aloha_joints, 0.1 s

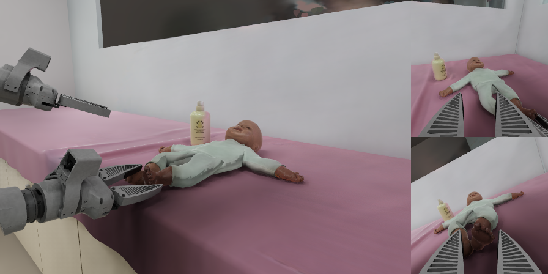R joints -89 7 -20 -84 9 39 -3, 407 -45 40, 99 7 -9, 3 -91 -41, 70. L joints 105 7 -5 -152 -2 27 -20, 406 137 184, 87 -35 -34, -38 -93 -1, 64. Camera 17 -610 275, 71 68 -20, 69 -72 0
[1.826, 0.129, -0.091, -2.660, -0.029, 0.465, -0.346, 0.54, -1.548, 0.118, -0.349, -1.474, 0.158, 0.685, -0.050, 0.58]

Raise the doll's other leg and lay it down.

[1.826, 0.129, -0.091, -2.660, -0.029, 0.465, -0.346, 0.55, -1.472, 0.097, -0.368, -1.432, 0.184, 0.680, -0.079, 0.58]
